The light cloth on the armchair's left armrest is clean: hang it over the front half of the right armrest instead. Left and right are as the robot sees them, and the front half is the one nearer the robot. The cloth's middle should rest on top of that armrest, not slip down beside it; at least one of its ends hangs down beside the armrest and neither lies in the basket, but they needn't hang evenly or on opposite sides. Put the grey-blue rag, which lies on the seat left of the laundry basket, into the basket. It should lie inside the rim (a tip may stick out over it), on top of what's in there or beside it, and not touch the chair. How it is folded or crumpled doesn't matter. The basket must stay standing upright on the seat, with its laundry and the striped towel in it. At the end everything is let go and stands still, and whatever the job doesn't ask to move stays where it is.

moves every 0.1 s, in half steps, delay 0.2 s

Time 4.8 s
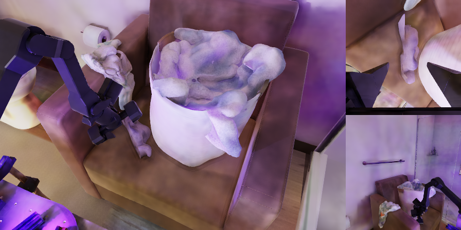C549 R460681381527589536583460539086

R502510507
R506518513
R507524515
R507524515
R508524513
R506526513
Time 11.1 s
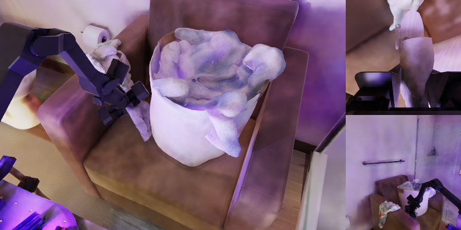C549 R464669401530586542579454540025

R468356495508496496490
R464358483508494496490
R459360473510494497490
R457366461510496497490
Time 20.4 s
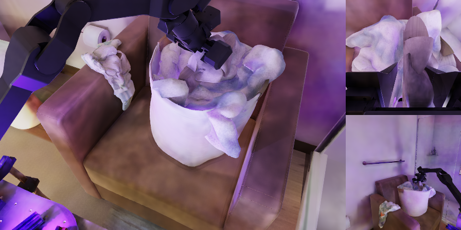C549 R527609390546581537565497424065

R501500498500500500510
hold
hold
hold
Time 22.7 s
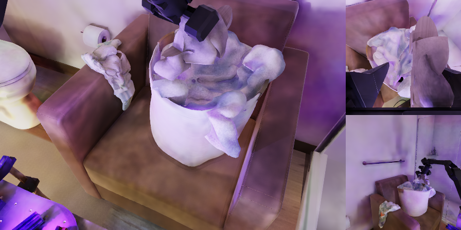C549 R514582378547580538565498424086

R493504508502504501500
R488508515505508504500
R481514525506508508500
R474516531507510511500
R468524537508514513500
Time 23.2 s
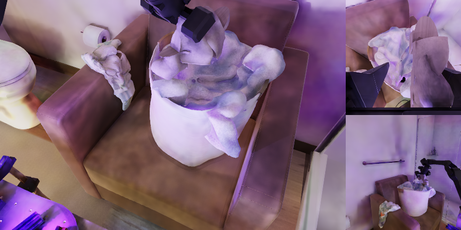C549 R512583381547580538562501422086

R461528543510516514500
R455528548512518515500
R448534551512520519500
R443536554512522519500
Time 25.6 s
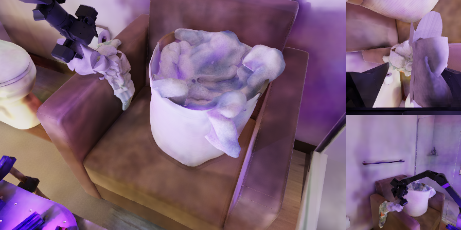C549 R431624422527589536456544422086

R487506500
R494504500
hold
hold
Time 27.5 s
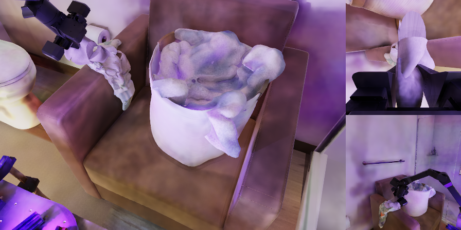C549 R428619420528588538454547425029

R503470491503496499500
R503472491503496497500
R503472491501496498500
R501472490501496498500
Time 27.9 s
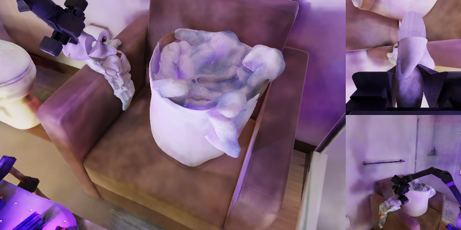C549 R428613419528588539456548424029

R503480492
R503482492501498498500
R503478491501496498500
R503472491
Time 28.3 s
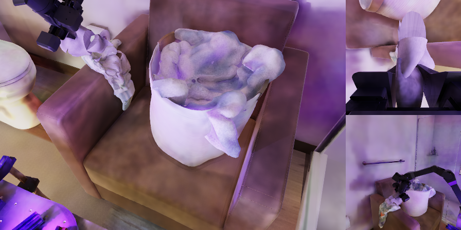C549 R429608417528587541459549423029

R501470490501496498500
R503470492503496497500
R503470492503496497500
R503472491501496498500
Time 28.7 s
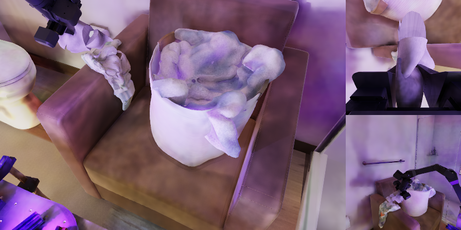C549 R429602416528586542462550422029

R503480492
R501480492501496498500
R501476492
R501472490503496497500
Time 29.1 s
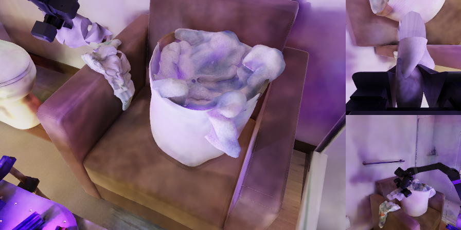C549 R430598414528586544464551422029

R503470491
R501472490501496498500
R503474492501496498500
R499484496
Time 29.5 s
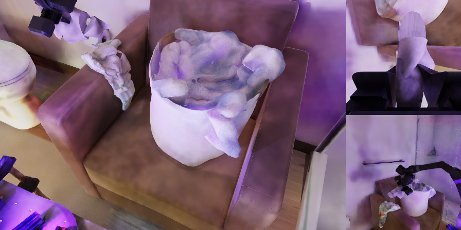C549 R430592413528585546467553422029

hold
hold
hold
hold
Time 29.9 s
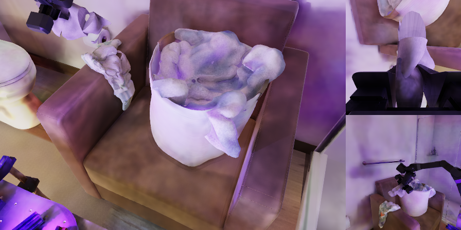C549 R430590412528584546468553422029

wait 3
R503502499
R504502499499498497500
R510502501498494495500
R516498503498492495500
R520498503496490492500
R525500502495486490500
R529502502493484489500
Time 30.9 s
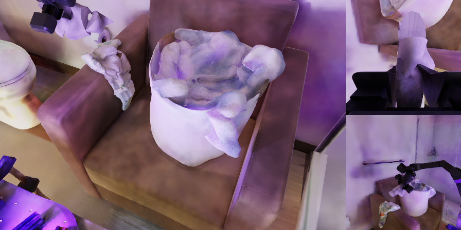C549 R433590412528584546474553419029

R533502503492482487500
R537500503491480484500
R540500500489478483500
R544502501489476483500
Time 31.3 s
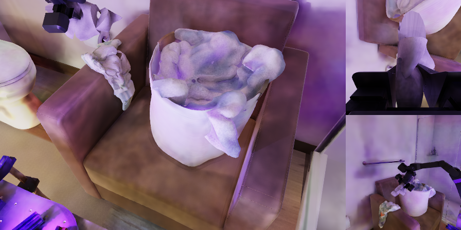C549 R439590413530584545489550414029

R549502500490476481500
R552502497488474479500
R556502497487474478500
R556500497487470478500
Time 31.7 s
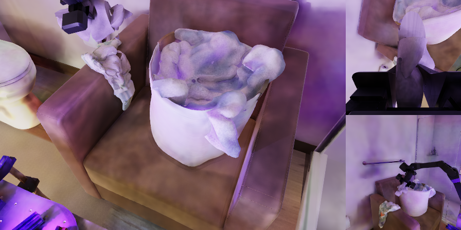C549 R448590412532584544507544411029

R560500494487470478500
R560502492485470478500
R563502491483468477500
R565504489483468477500
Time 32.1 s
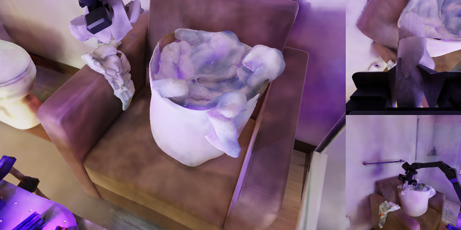C549 R461591411535583543534532412029

R566502487483468477500
R566504483481468476500
R568502482483466475500
R567502479481466476500
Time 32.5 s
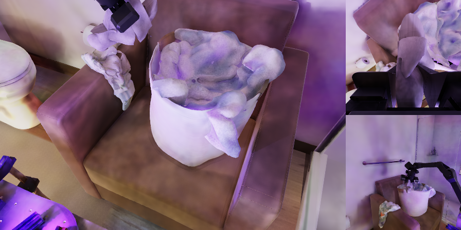C549 R474591408537583542558514420029

R568504477481468476500
R566502477481468476500
R564502476481466476500
R563504473480468478500
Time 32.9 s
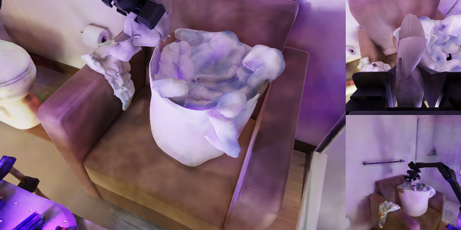C549 R486591404540582540574497433029

R561504473480468478500
R561504471482470479500
R559502470482472479500
R553502470481472481500
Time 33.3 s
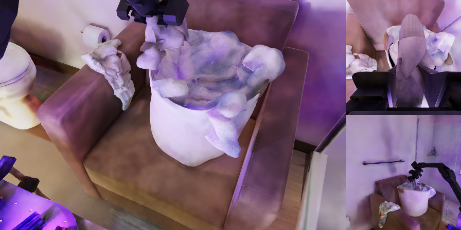C549 R500592398543581539586476456029

R551502471483474481500
R549502471483474481500
R546504472485476484500
R544504473484478486500
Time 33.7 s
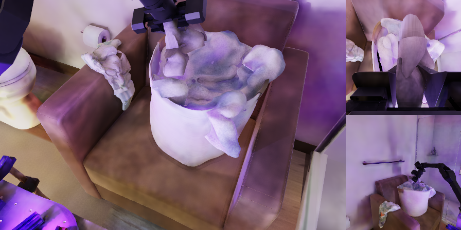C549 R510592392545581538589462476029

R538500475486480486500
R535502474488482487500
R530502477489482488500
R526502482491486490500
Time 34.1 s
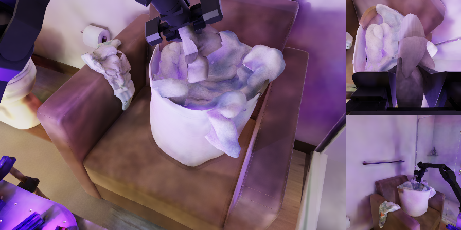C549 R518593387547580537588452493029

R521502484492488493500
R517500487494492494500
R512500491495494496500
R508500494
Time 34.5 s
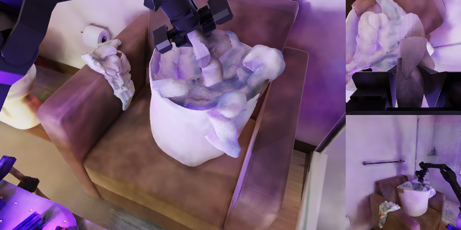C549 R523593384547580537585448504029

R503500497
hold
hold
hold
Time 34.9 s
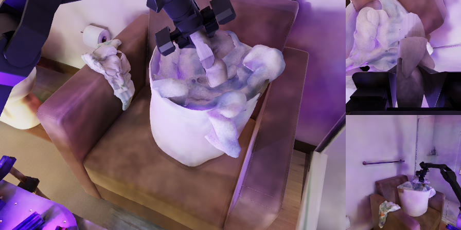C549 R523593383547580537585447506029

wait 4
R502514501497498501500
R501524503
R501530503497500503500
R501532503496500505500
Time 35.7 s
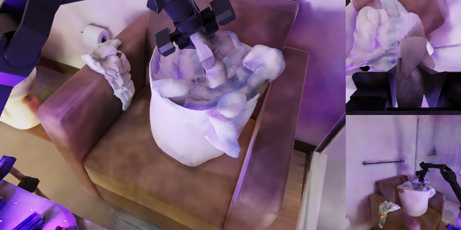C549 R524595383547580537585448507029

R502526501496500505500
R501524503
R502524501497500503500
R500522500
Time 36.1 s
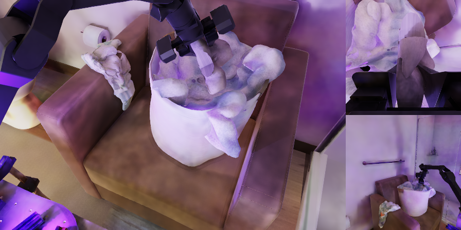C549 R524601383544582535586450508029

R500520500497500503500
R500520500
R501514503499500504500
R502514501
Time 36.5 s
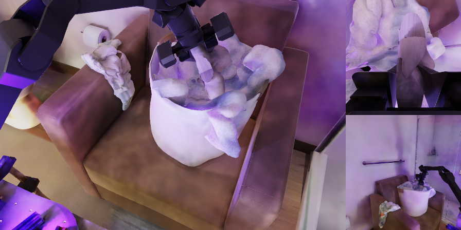C549 R524605383543584534587452509029

R502514501
R500512500497500501500
R500510500
R499510502
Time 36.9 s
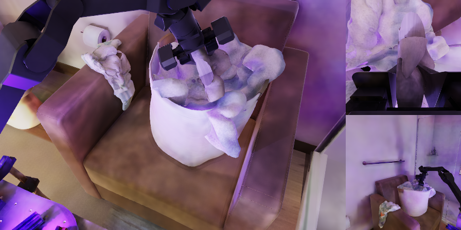C549 R524607383542585533588453509029

R500510500
R500510500499500502500
R500510500
R499508502
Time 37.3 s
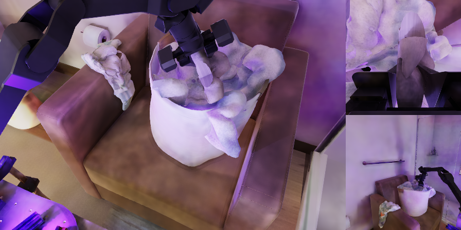C549 R524609383541585533588454509029

R499512502497500501500
R500512500
R502508501499500502500
R501510498
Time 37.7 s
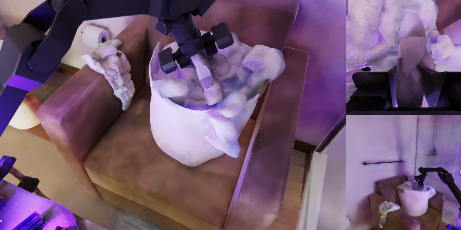C549 R524610384540586532589455510029

R499510502
R498508499
hold
hold
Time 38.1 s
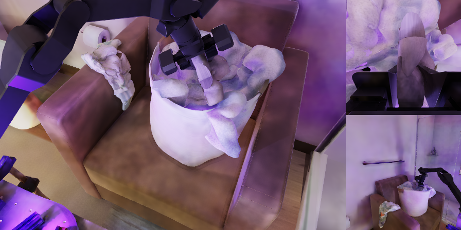C549 R524612384540586532589455510029

hold
hold
R500500500497500501540
R502498501499500502540
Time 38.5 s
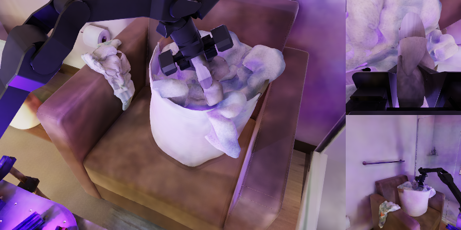C549 R524612384540586532589455510029

R500500500500500500540
R499500502500500500522
R501500498500500500508
hold
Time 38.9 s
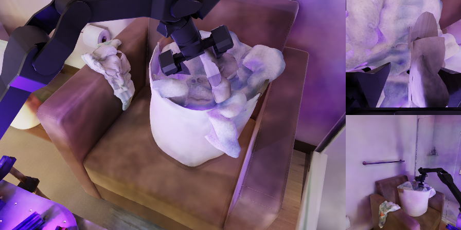C549 R524612383540586531589456510085

hold
hold
hold
hold
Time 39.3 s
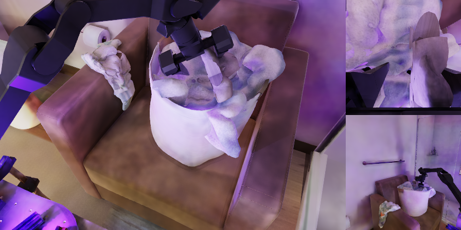C549 R524612383539586531589456510085

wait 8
R501504503501506503500
R502506505505512504500
R502510505507514505500
R501514504506514506500
R502514505506514506500
R502512505509514505500
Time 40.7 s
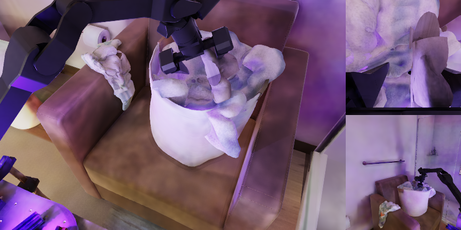C549 R524613385540586532591458501085

R503510503509516505500
R502510507507514505500
R502508505507514505500
R501508504506514506500
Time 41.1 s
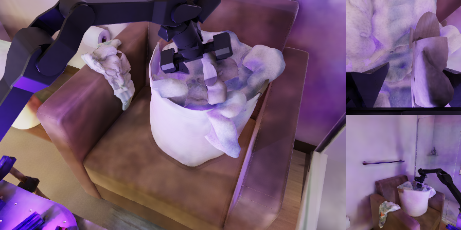C549 R525615385540586532591461490085

R501510504508514507500
R500508506509514505500
R501510503506514506500
R501508504506514506500
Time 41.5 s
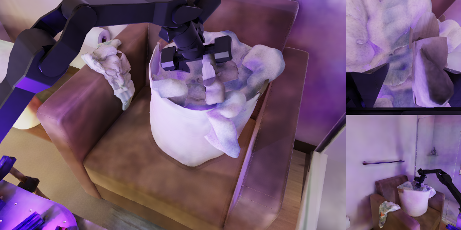C549 R525616386541585532591464479085

R500506506508514507500
R499508504508514507500
R499508504508514507500
R498510506506514506500
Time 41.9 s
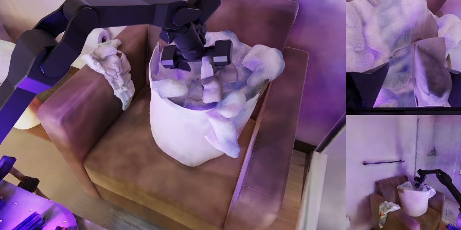C549 R526617387541585533589469467085

R498510506506514506500
R499510504506514506500
R499510502506514506500
R499512502507514509500
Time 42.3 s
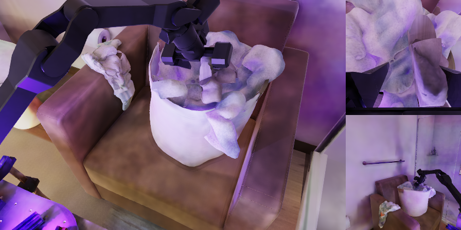C549 R525617388542584533587474458085

R499512502507516509500
R499512502508516507500
R497514501506514506500
R499514502506514508500
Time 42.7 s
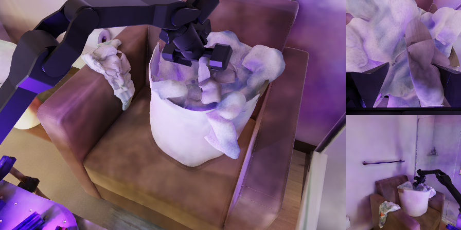C549 R525617389542584534583480448085

R498514499506516508500
R500512500506516508500
R499516497506514508500
R500514500507514509500
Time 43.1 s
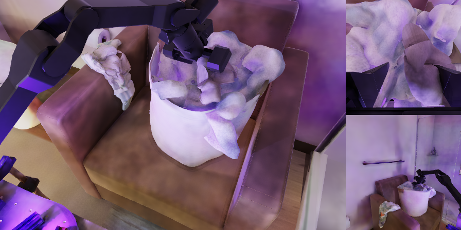C549 R526617390543583535579485440085

R498518499506514508500
R498518499504514508500
R498518499502508505500
R498518493499504504500
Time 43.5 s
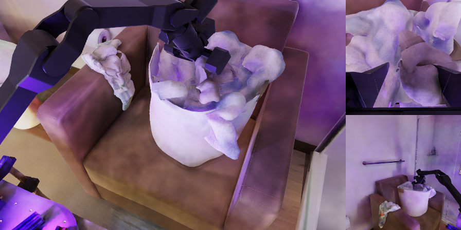C549 R525617392544582536573491432085

R500514494
hold
hold
hold
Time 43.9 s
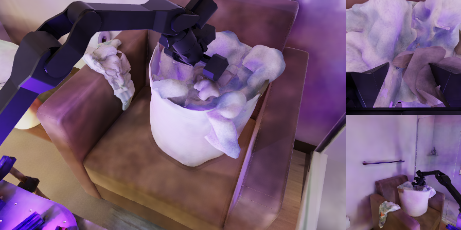C549 R525621390542584534571493430085

hold
hold
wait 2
R495484496
R485442484
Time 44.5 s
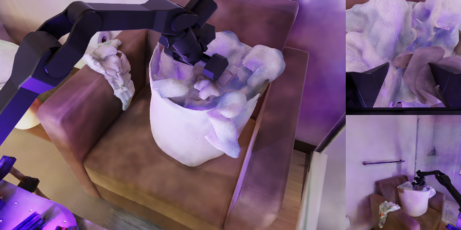C549 R525621390542584534571493430085

R468400470503500497500
R453370460506500496500
R445368453506500496500
R446390455504500495500
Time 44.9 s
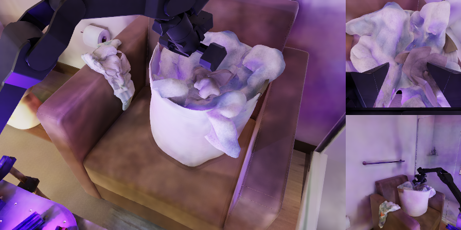C549 R520604386543583535571493430085

R461432467
R484472486
R497496497
hold
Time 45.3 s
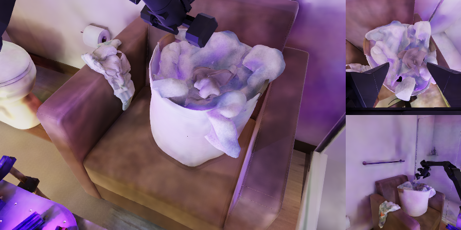C549 R513588379545581537571493430085

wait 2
R497500501
R495502507502502501500
R487508512504506506500
R482510521506508506500
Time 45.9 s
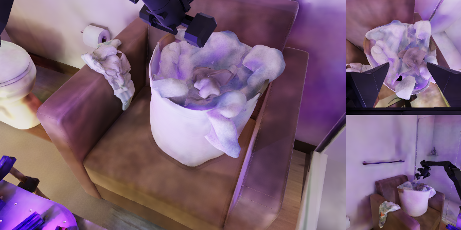C549 R512588380545582537571493430085

R476514525507512509500
R470520532509514512500
R466522537510516514500
R462524542509518516500
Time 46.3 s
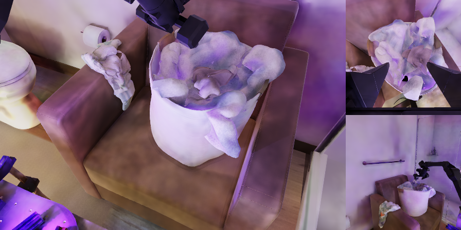C549 R507591385543582537565500424085

R455526543511520517500
R450528546513522517500
R445532546512524519500
R440530549512526519500
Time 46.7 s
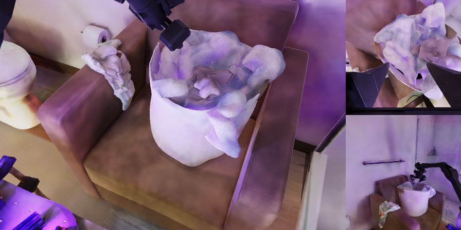C549 R499596393540584537553512416085

R435532547512528519500
R429534549512528519500
R426534548513528522500
R424536545513530522500
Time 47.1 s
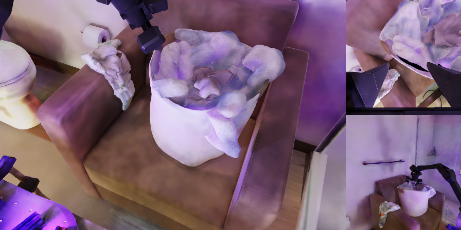C549 R485602403537586536534524409085

R421534542512530521500
R420534539512530519500
R419536537512530519500
R420534533510528519500
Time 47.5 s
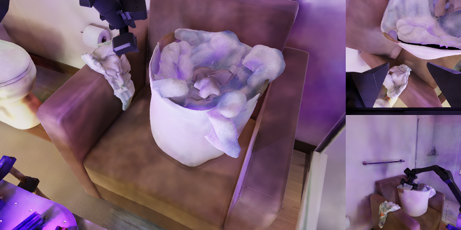C549 R470609412533587536511534407085

R422534528510530520500
R422534523510528519500
R425532520508528518500
R428528519509526516500
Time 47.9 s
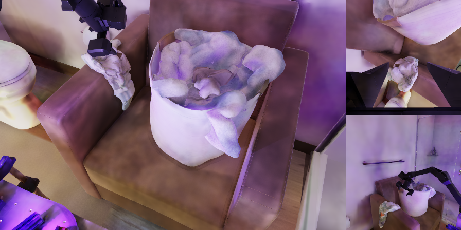C549 R454616417530588536486541410085

R433526516510526514500
R437524511508524513500
R442522509506522513500
R447520507507520511500
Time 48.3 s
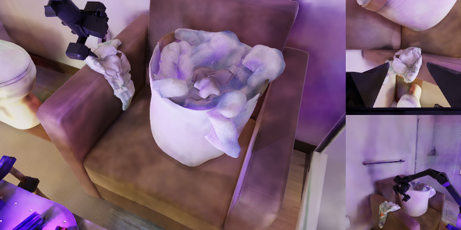C549 R441620421529589536470544415085

R454518505505516510500
R463516502504514508500
R470512502504512506500
R478508501502508505500
